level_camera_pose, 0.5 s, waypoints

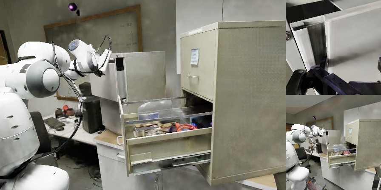R -258 83 1170, 25 43 87, -36 87 -33, 83. Camera 662, -1 24 97, 100 6 0
R435521542525543587464587467083

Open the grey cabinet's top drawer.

R424530530525549584461584463083
